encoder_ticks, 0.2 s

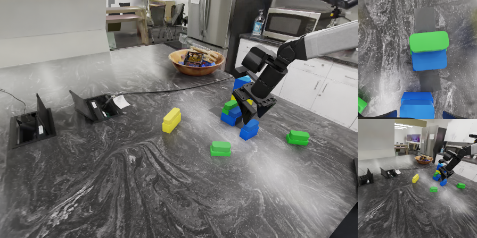R joints -5 100 74 -44 7 18, 355 -36 77, 33 -15 -93, -40 -92 0, 74. Camera 288 568 460, 43 -69 -58, -84 -54 2
1996,3187,2885,1553,2128,2249,74

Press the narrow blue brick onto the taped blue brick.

2009,3153,2876,1557,2137,2259,73
